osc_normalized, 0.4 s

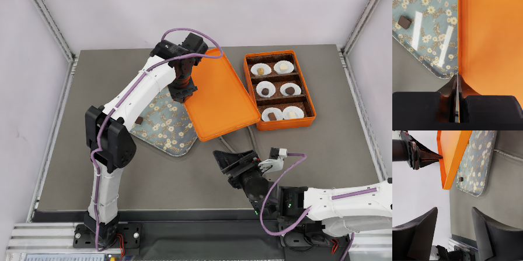R 179 -40 176, 91 36 -20, -6 -36 -93, 59. L 386 79 182, 38 13 -91, 36 -93 1, 2. Camera -166 6 951, 49 3 -87, 0 -100 -4

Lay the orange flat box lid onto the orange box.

[-0.031, 0.157, -0.031, 0.155, -0.038, -0.063, -0.25, 0.000, 0.005, 0.003, 0.001, 0.004, 0.001, 1.00]
